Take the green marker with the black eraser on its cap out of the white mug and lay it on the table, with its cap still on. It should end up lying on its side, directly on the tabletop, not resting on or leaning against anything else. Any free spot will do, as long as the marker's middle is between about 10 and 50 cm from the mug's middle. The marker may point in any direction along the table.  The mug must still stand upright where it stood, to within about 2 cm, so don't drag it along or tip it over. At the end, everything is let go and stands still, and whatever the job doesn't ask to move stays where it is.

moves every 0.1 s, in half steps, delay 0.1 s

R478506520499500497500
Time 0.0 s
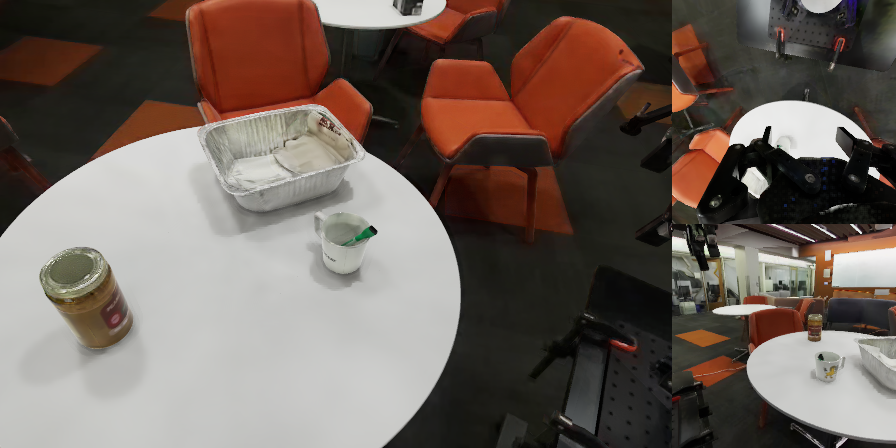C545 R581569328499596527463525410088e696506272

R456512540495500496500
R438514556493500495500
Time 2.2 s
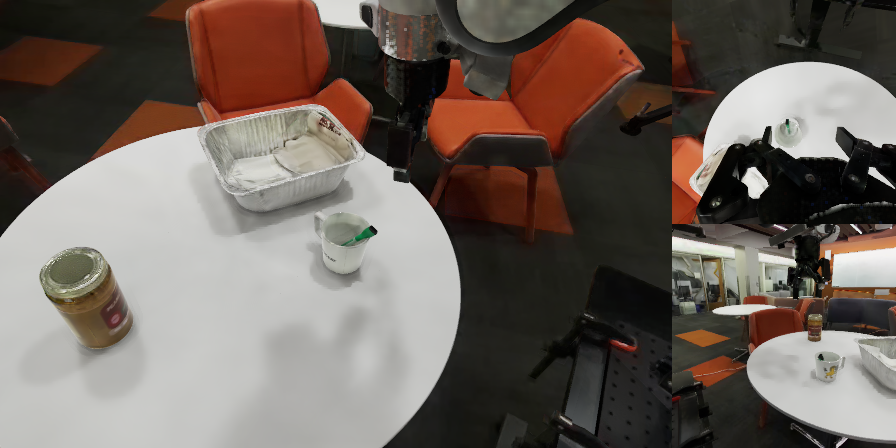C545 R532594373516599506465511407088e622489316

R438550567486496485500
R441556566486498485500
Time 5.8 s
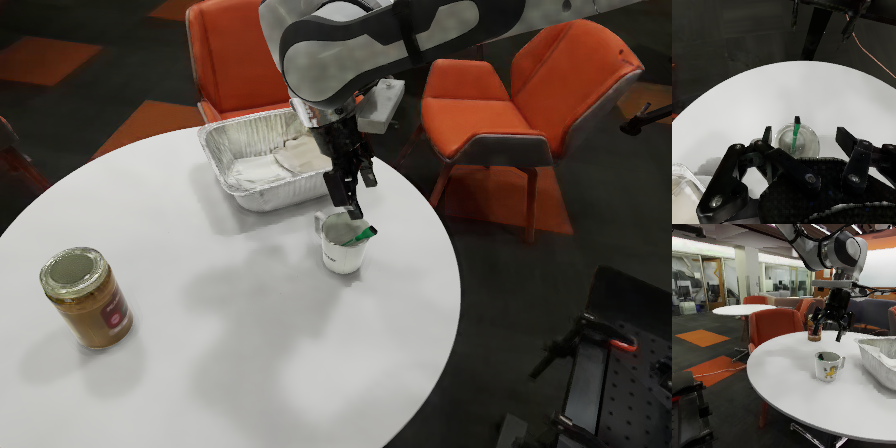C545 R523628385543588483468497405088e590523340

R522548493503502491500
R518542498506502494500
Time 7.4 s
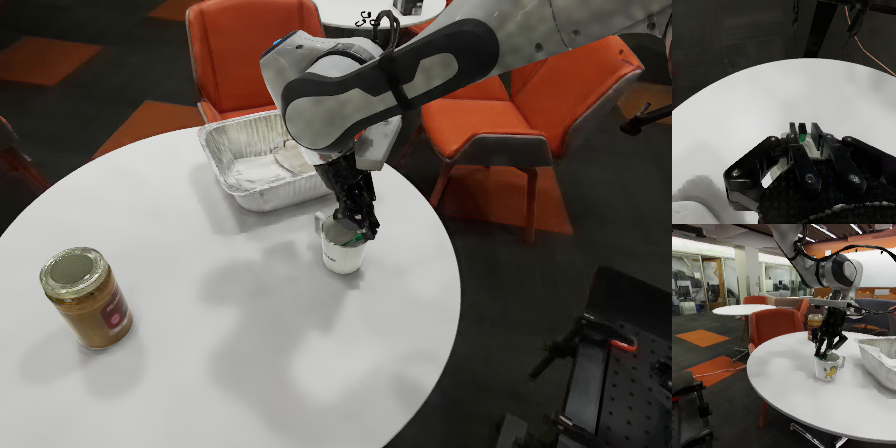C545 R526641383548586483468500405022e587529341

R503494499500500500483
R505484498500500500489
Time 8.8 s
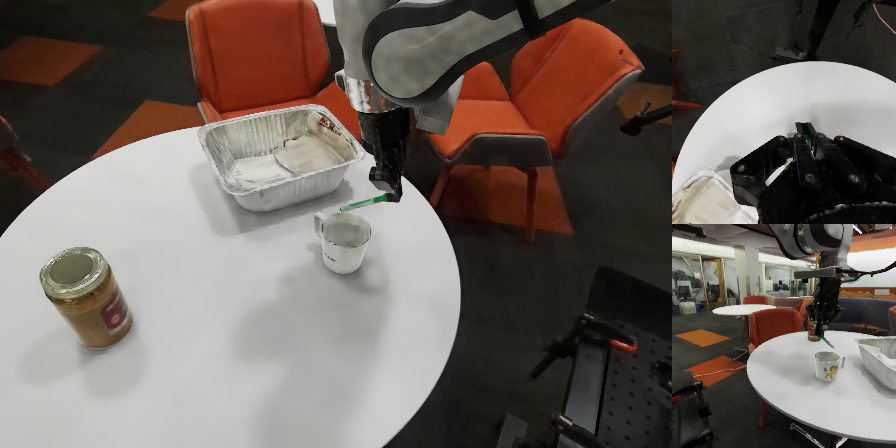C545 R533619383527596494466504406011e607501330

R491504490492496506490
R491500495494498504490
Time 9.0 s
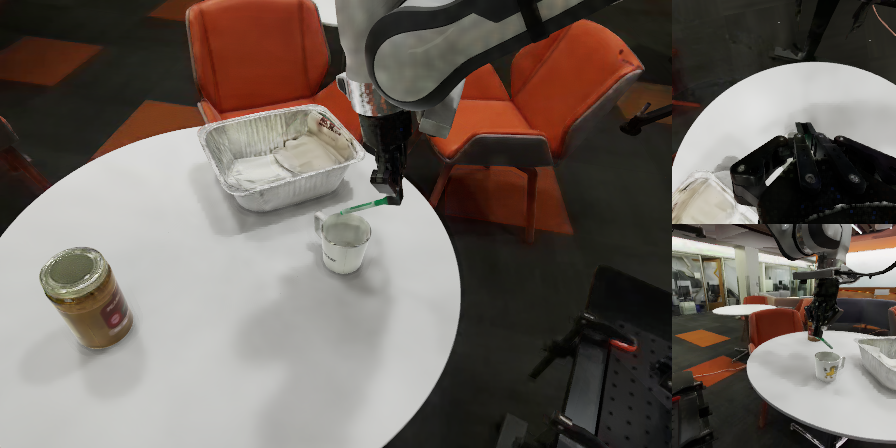C545 R533619382526596493467502406011e607501330

R492498499
R494498500
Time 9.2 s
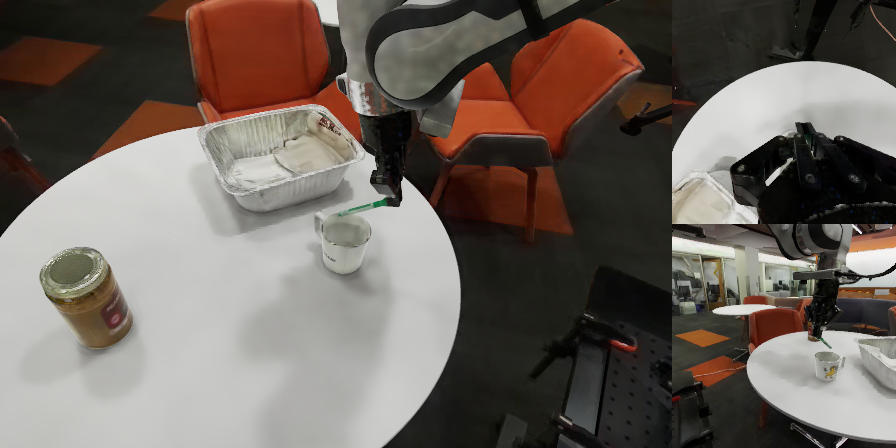C545 R533619381525597492467501406011e607501330

R496498501
R496498501
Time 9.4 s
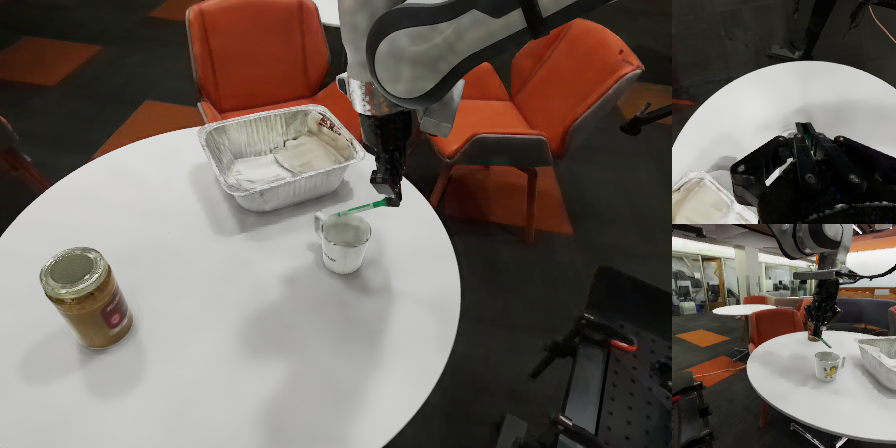C545 R532619381524597492467500405011e608501330

R497498503
R497498503
R497498503
R497500503
hold
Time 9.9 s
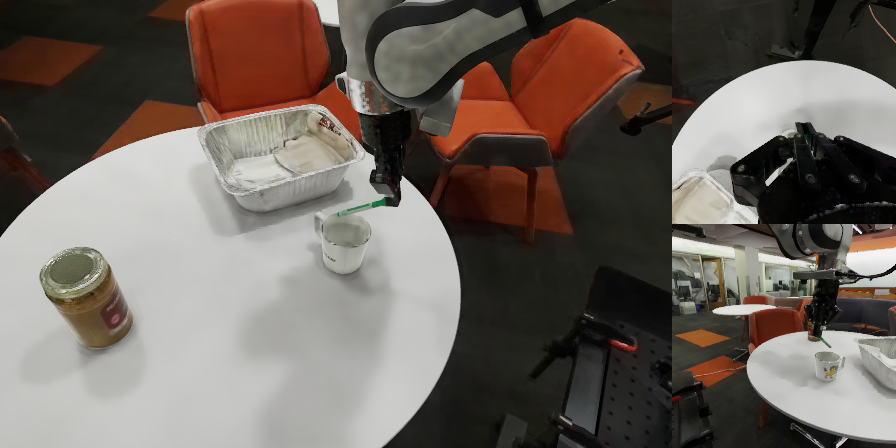C545 R532619381524597492468500405011e608501330

hold
hold
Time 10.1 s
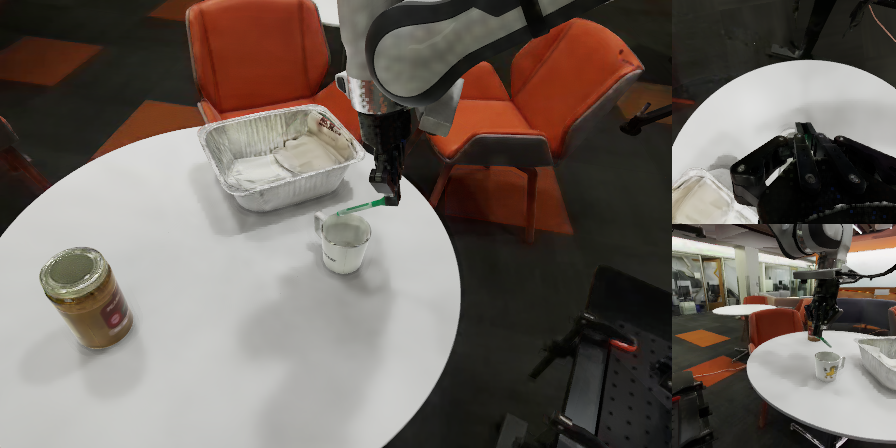C545 R532619381524597492468500405011e608501330

hold
R483504475501494509490
R469508451502490518490
R456510425504484525490
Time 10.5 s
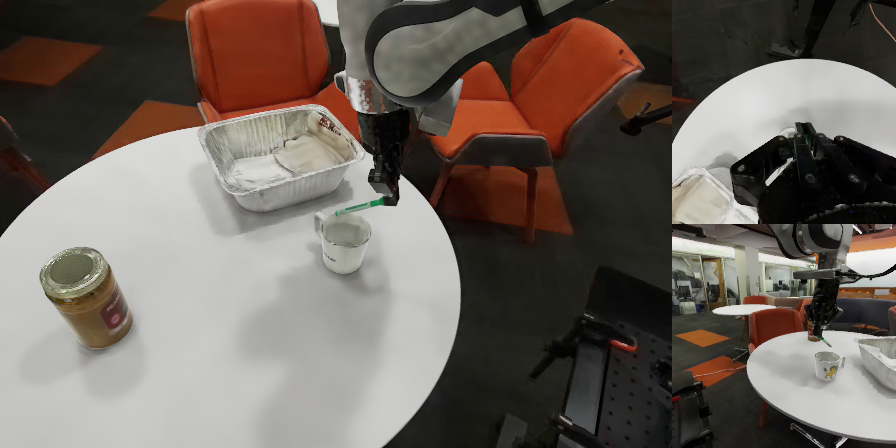C545 R530619381522597492468499405011e608500330

R476506434503488520490
R482510430505486521490
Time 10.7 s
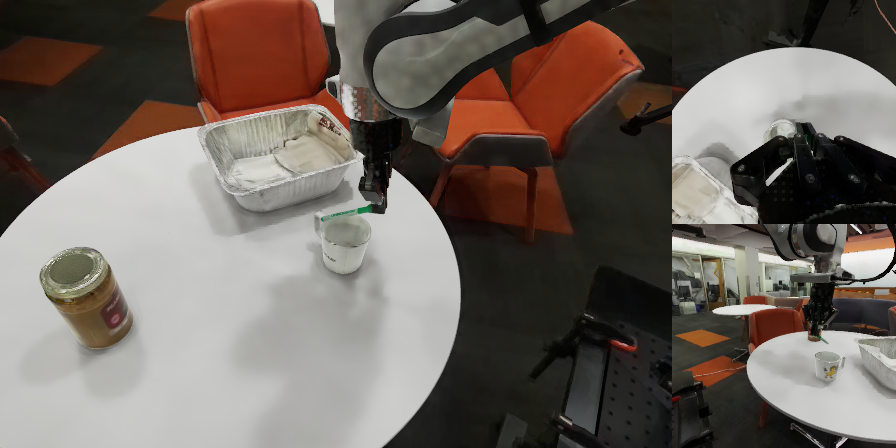C545 R525621376517598493472498404011e608500329

R482516430506486525490
R477526420507484528490
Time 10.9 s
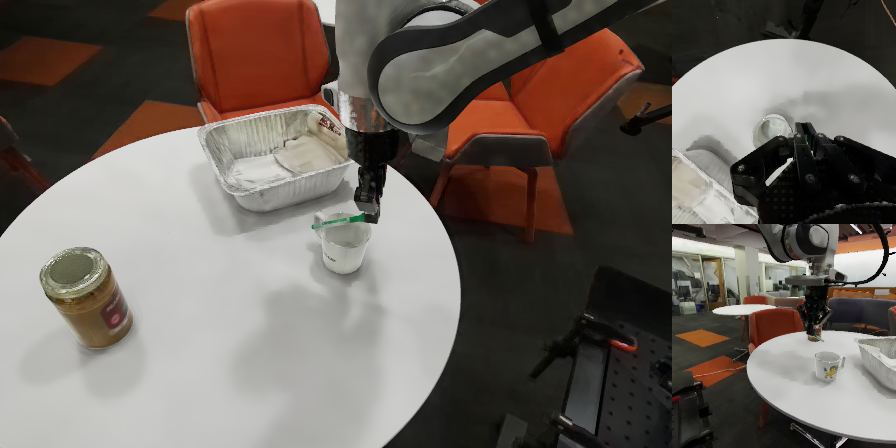C545 R522622372512599494475497403011e608499328

R491520435505488521490
R494528434505486521490
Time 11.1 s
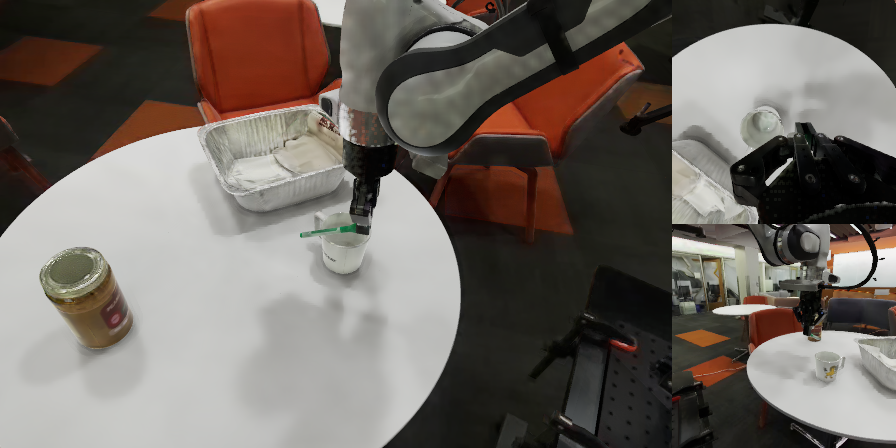C545 R519624367505600496478497402011e609498326

R488534437504484525490
R482544430505482527490
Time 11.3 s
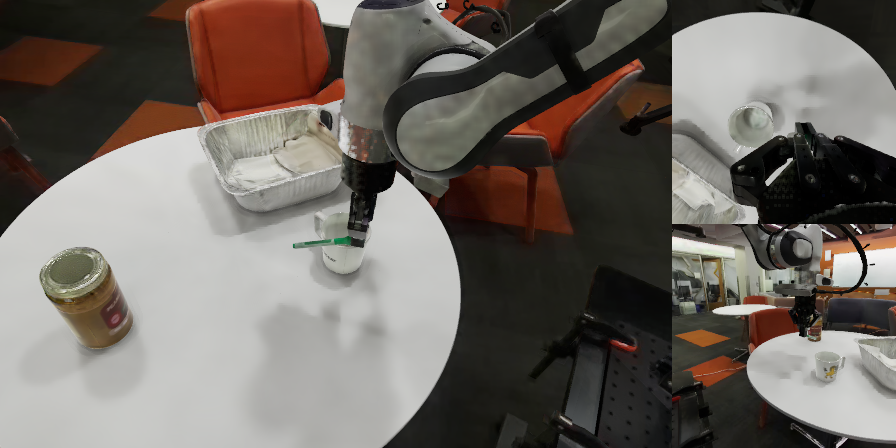C545 R517626363500600497481497402011e609497325

R493536442505486521490
R492546444505486523490
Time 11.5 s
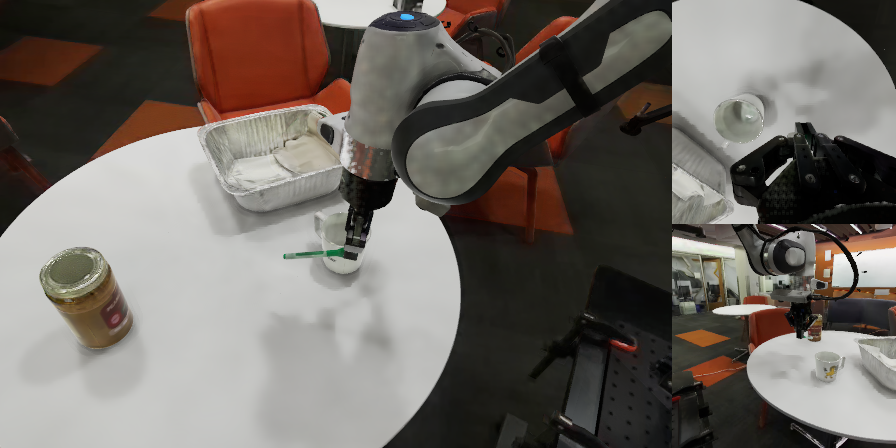C545 R514630359493600497486496401011e609497325

R488554445506486525490
R484566443505484527490
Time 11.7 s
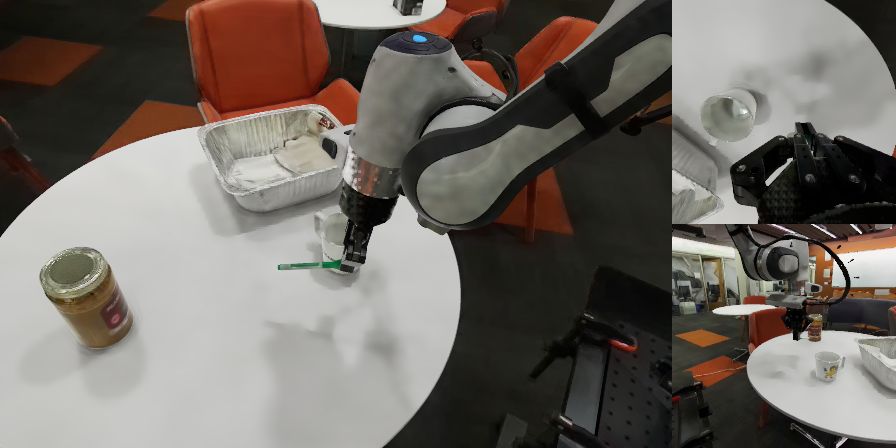C545 R513633355487599498489497401011e608498324

R484578443505482527490
R483586445505482529490
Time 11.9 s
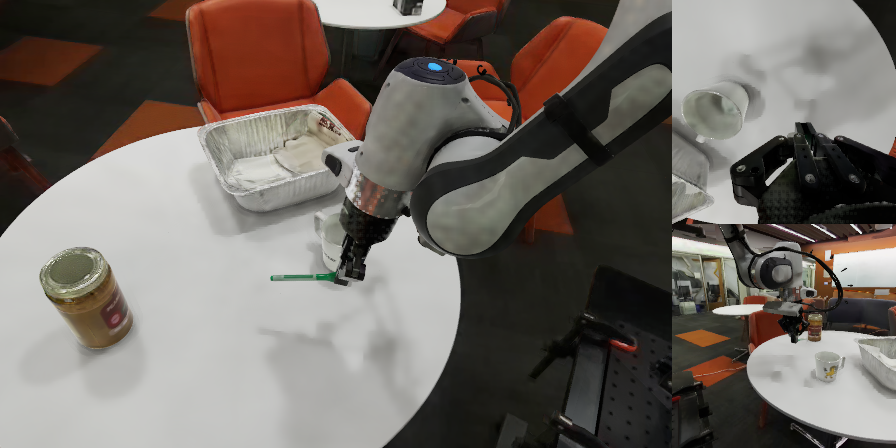C545 R511637352480598499493498400011e607499325

R488574456504484525490
R492576463502488518490
